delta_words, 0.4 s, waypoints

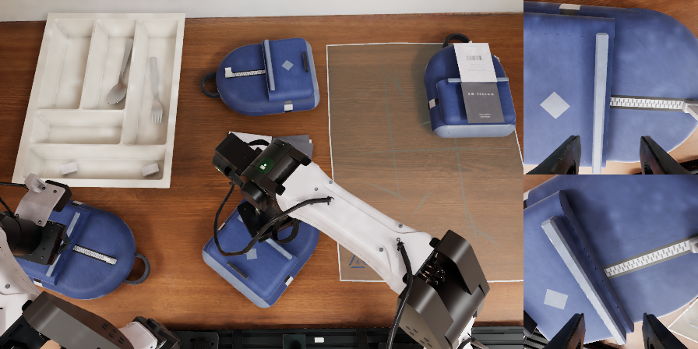R 6 772 167, -1 100 -9, 89 5 46, 37. L -383 761 137, 5 99 12, 96 -2 -26, 37. Camera 896, -2 95 32, 100 2 0

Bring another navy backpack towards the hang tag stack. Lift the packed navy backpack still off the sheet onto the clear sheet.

R left 7 up 15 near 6 tipaway 4 ccw 14 tipleft 1 open 1 L left 7 up 10 away 7 tipaway 3 cw 3 tipleft 1 open 1
